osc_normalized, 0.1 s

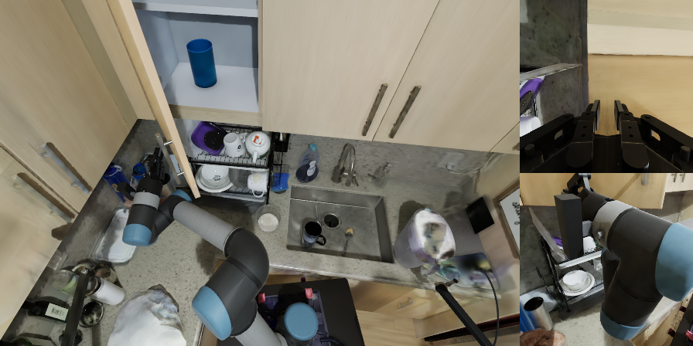R 420 512 604, 99 0 16, -16 1 99, 20. Camera -156 133 1300, 60 4 -80, 6 -100 0

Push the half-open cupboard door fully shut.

[0.000, 0.000, 0.000, 0.000, 0.000, 0.000, 0.53]
